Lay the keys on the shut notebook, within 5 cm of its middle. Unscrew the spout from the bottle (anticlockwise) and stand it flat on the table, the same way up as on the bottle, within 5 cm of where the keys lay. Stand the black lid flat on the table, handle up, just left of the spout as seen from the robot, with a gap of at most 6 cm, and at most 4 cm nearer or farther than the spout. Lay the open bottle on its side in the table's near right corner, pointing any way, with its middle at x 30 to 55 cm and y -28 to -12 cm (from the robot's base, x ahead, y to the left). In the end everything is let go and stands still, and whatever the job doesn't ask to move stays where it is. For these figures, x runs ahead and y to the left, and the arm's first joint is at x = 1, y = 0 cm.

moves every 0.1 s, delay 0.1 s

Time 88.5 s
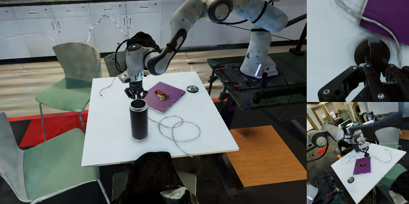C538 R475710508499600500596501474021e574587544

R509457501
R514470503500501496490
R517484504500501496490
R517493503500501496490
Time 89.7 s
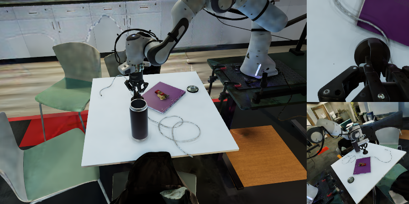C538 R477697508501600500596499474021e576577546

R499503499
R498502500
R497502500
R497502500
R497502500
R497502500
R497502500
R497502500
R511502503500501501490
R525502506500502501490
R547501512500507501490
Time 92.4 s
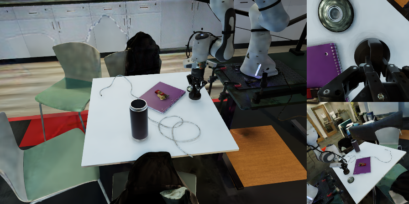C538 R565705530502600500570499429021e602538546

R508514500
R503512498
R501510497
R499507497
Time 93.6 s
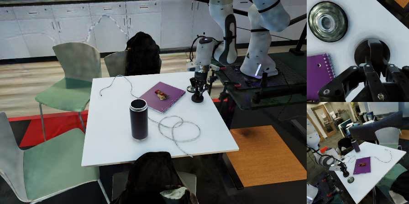C538 R569710530501600500570500428021e598543543

R500499499500500501516
R501500501500500500507
hold
R502500501
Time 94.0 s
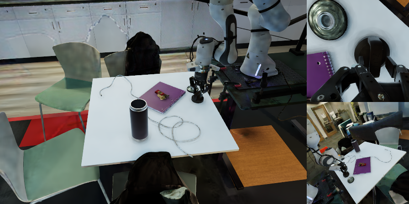C538 R568710530500600500570500429045e598543542

hold
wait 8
R498484498
R496469496
R482451483500503500540
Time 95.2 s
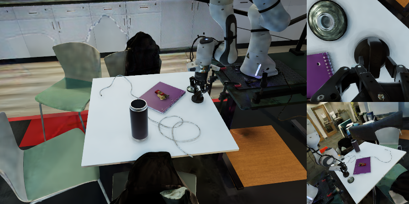C538 R568710530500600500570500429045e599541542

R471438471500506500540
R457434458500509500540
R448436450500511500532
R443445444500513500524
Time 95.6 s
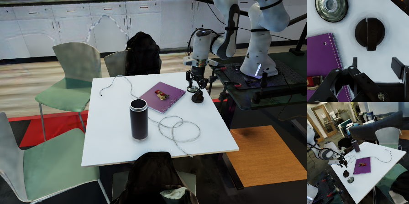C538 R559695522499600500566501425069e608534546

R442453440499514500515
R441461436494512506506
R440465432489510512500
R441468431486507517500
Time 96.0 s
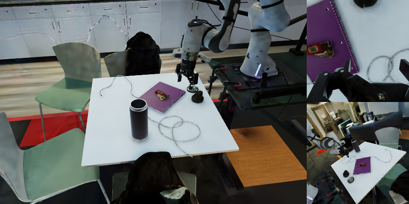C538 R543681508495600499558502418088e614530545

R440470431484504521500
R439472430483502523500
R437473431483501524500
R434475431483501524500
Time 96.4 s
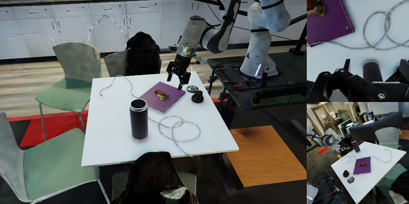C538 R525669490473595485553501415088e613531542

R432477431484500524500
R431485432485500523500
R431493434486500522500
R441506445490500516500
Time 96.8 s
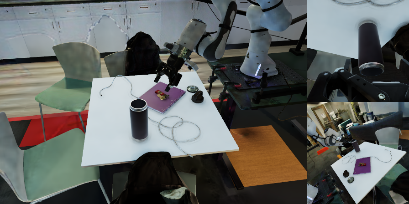C538 R504658470449580468553500415088e606539534

R451516456494501510500
R466516470497501505500
R478511479498501503500
R487505485
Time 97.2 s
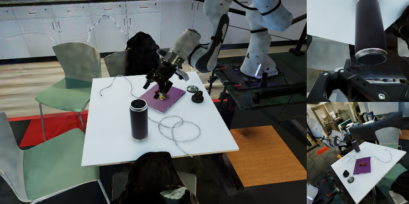C538 R492661460441572463553500415088e599548527

R493502489
R496501491
R498502492
R498502493
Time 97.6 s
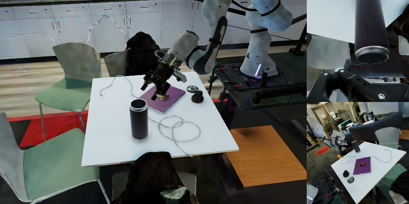C538 R490661459441572463553500415088e597550526

R499503495
R499502497
hold
hold
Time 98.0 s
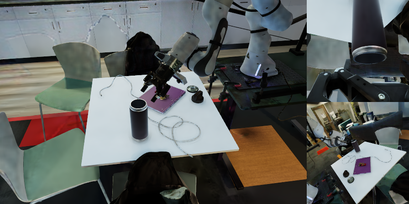C538 R490662457440571463552499415088e597552524

R500499502
hold
hold
hold
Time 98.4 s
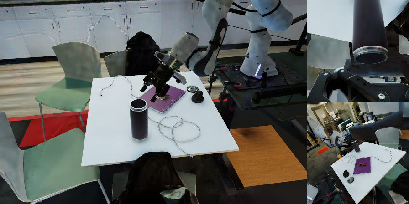C538 R490662457440571463552500415088e597552524

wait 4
R493508496
R485517491
R477527486
R471535482
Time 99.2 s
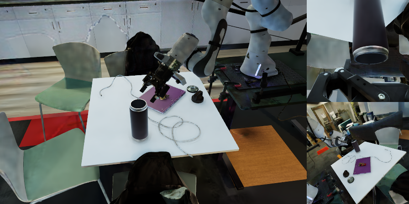C538 R489662457440571463552500415088e597552524

R472535483
R474531484
R479523487
R483516490
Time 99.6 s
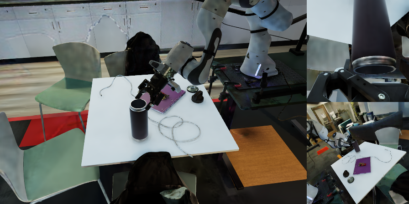C538 R483671453439570463552500415088e592562521

R487511492
R490508494
R493506496
R495506497
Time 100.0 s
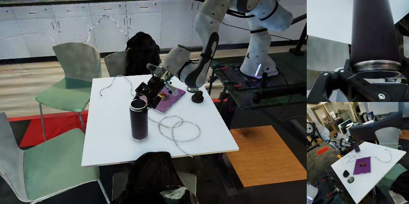C538 R480673451439570463552500415088e590566520

R497506498
R497506499
R498506499501500498460
R498505499500500499460
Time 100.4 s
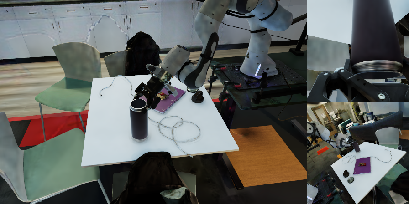C538 R479674451439570463552500415087e590567520

R498503499500500499460
R499503499500500500460
R500503500500500500460
R500503500
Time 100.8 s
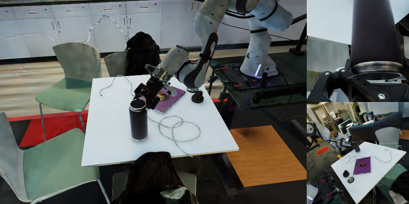C538 R479674451440571463552500415086e589567520

R501503500
R501503500
R501503500
R501503500
R501503500
R501495500
R501487500
R501474500
R501461500
R501461500
R501462500
R502466501
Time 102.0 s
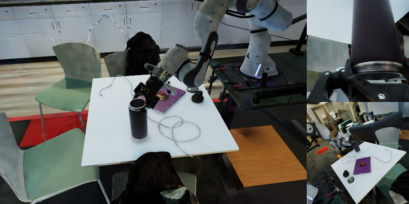C538 R478672450440571463552500415086e590566520

R503472502
R503476502
R502479502
R501484501
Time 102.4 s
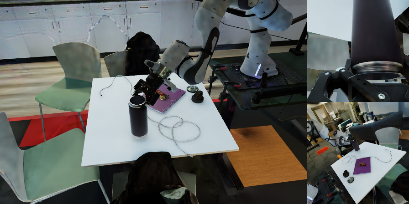C538 R479668450440571463552500415086e591563521

R500491500
R500497500
hold
R498503499
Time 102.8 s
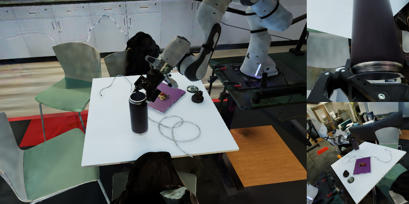C538 R479664451440571463552500415086e593560522

R497502498
R497501498
R497501498
R497501498
R497501498
R497501498
R497501498
R506498511500502499490
R515494525501503498490
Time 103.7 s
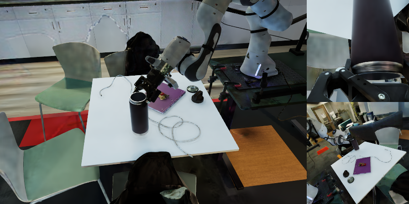C538 R479664451440571463552500415086e593559522

R529490545502506496490
R542485563503507495490
R552481577504509494490
R560479583504510493490
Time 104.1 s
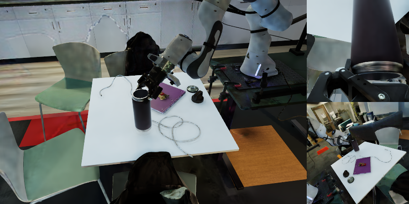C538 R483664460440573467548500412086e595555524

R565480586504511492490
R567482586504511492490
R568485584503511492490
R567487583503511491490
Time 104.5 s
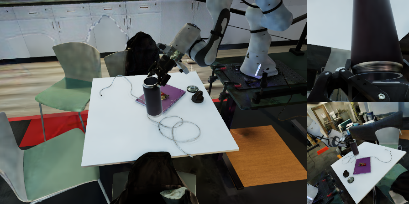C538 R496662483442578477538501408086e604541531

R566489583502511491490
R564490583502511491490
R563492583502511491490
R561493583501512490490
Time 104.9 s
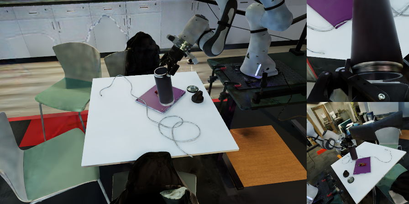C538 R510661506446583485528501404086e614532539

R560493582501512489490
R559493581500512489490
R557493580500512489490
R557494576499513489490
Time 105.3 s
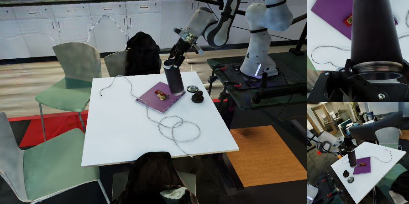C538 R523662532453588495515502401086e623526547

R556496574498513488490
R553497574498514488490
R550498578499515488490
R549500585499517487490
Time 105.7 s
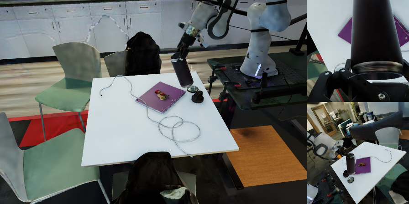C538 R534663550461592498505500400086e630522556

R546508588499518485490
R541515580498518484490
R525534563497512481490
R511550552496507477490
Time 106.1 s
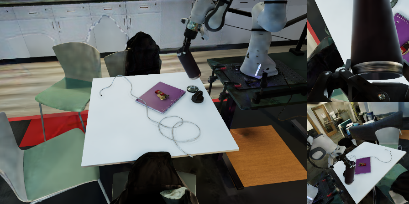C538 R545666576474596504487500401086e636521562

R487557535495503472490
R469561524495501467490
R458560518495500463490
R455559516495501462490
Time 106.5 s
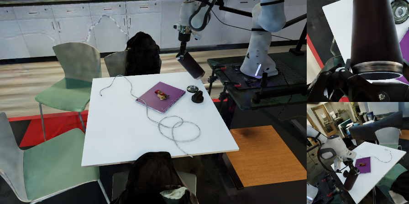C538 R545679588502600498483499401086e617528564

R458561515495502461490e398589512
R463563514495502460490e406603517
R471561514496502462490
R476558517498502464490
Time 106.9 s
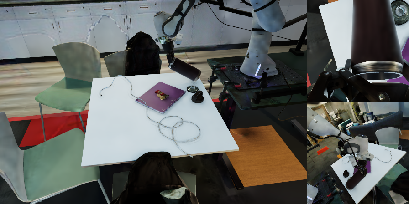C538 R535694588537592490484496401086e591549565

R478546519500502471490
R477533519502501477490
R478520518504501484490
R487515516504501487490
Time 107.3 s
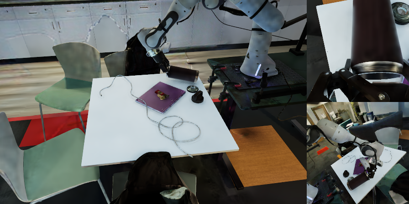C538 R530708589560578485483494402086e576576570

R495511515505502490490
R500508514505502491490
R503505513505502493490
R504502513505502494490
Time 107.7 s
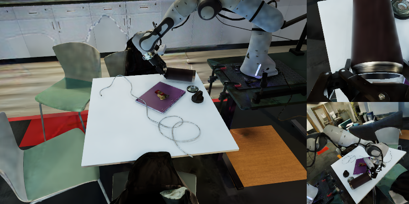C538 R527711590566574485483494402086e574588571

R505501512506502495490
R506500512506502496490
R507499511506501496514
R507499509505501496500
